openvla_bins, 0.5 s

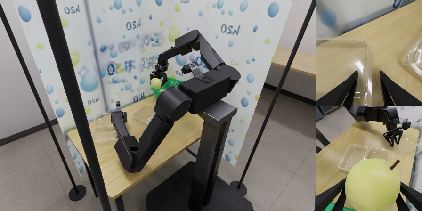R -12 -149 1364, -28 92 -28, -94 -20 28, 78. L -263 95 1319, -10 19 98, 99 -8 12, 43. Camera 864, 0 -83 -56

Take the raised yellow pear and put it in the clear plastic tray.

101 148 100 128 128 128 180 133 106 103 129 128 135 112
